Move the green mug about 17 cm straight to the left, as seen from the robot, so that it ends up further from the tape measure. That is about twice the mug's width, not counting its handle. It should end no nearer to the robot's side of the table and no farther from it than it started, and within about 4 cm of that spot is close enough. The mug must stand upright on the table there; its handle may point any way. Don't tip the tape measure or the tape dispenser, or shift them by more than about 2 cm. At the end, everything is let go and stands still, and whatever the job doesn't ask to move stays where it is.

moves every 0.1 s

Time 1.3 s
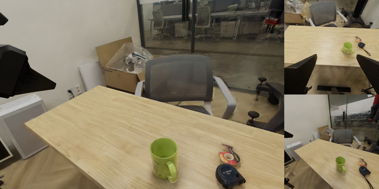C528 R450528322544566561582499442087

R502501502
R506503506498500501500
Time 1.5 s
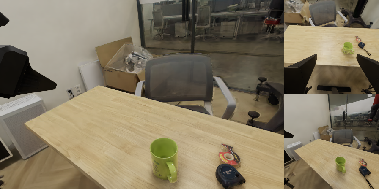C528 R451529322544566561582499442086

R513507512496500502500
R520511518495500502500
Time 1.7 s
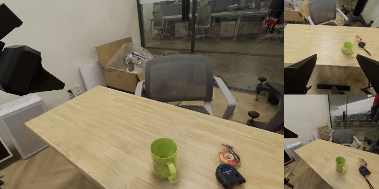C528 R454531325543569559582499442086

R526518523494500503500
R531523526493500504500
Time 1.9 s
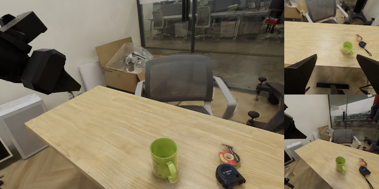C528 R459535329541573555582498442086

R535530528492500504500
R539537528491499505500
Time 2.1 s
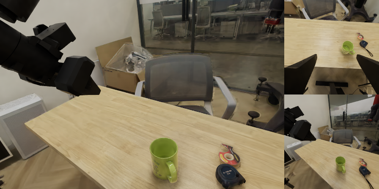C528 R467542335538577551582497442086

R540544527491499506500
R541549524491500506500
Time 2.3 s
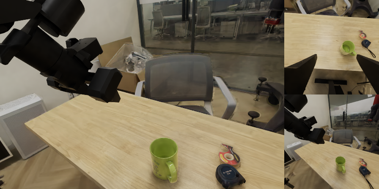C528 R475551339534582546582498443086

R539555521492500506500
R537557518492500506500
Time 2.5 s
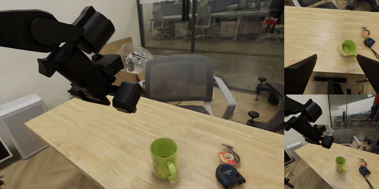C528 R483563343530586541582498443086

R534557513493500506500
R530555509494499506500
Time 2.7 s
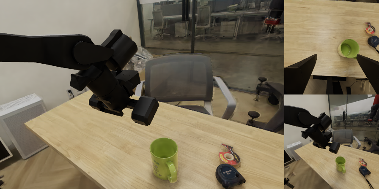C528 R489574345526589537582499443086

R524550506495499505500
R519543504496500504500
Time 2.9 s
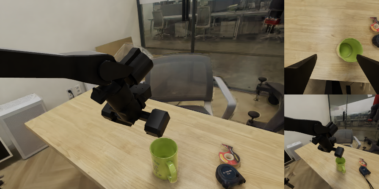C528 R493585345523591534583500444086

R513533502497500503500
R508518501
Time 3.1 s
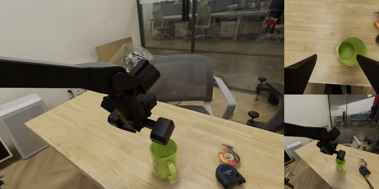C528 R495591346521592532583501444086

R504507500
R501501501
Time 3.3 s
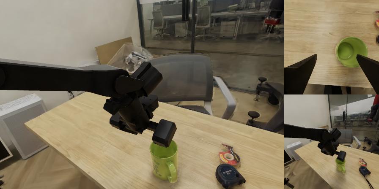C528 R496591345521592532583501444086

hold
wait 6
R501506500499500501471
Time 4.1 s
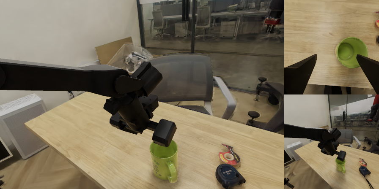C528 R496592346521592532583501444080

R503511500499500501471
R504514501500500500485
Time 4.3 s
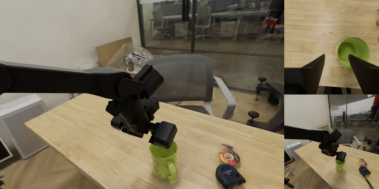C528 R497594346520593532583501444055

R503514501500500500506
R504513502500500500478
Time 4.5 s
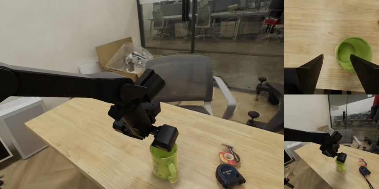C528 R497597346520593532583501444051

R503514504500500500479
R504513505500500500495
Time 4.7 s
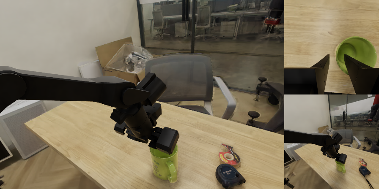C528 R498600347520593532583501444035

R502508504500500500506
R502507503500500500486
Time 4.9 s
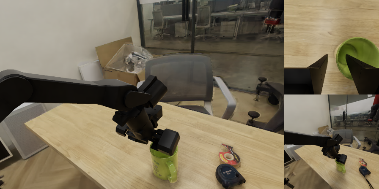C528 R498601347520593532583501444032

R502509503500500500487
R502507502
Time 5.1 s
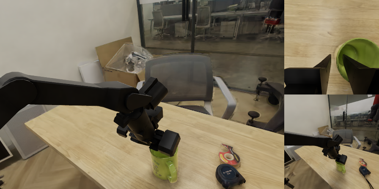C528 R499603348520593532583501444025

R501504502500500500493
R501502502500500500491
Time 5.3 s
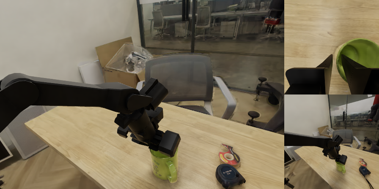C528 R499604348520593532583501444017

R500501501500500500482
R500500500500500500483
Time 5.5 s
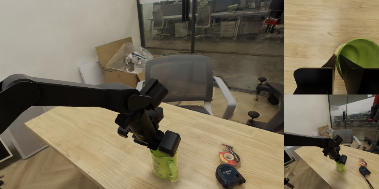C528 R499604348520593532583501444006

R500501499500500500494
R500500500500500500495
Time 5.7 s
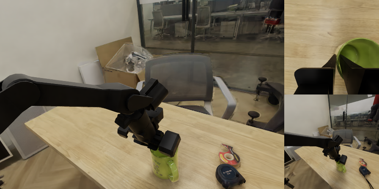C528 R499604348520593532583501444005

R499501500500500500495
R501500500500500500495
R500495500
R500488501
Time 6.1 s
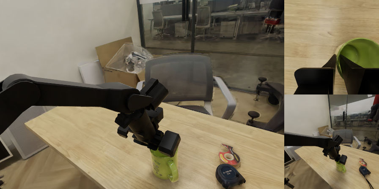C528 R499603348519593531583502444005

R494479504
R488471509
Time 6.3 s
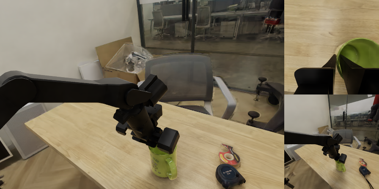C528 R497600349519593531583502444005

R492479507
R498491503
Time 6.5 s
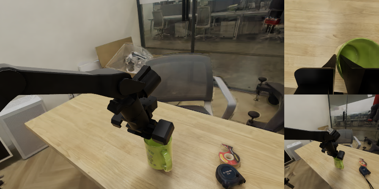C528 R495596351519593532583502444005

R502498499
hold
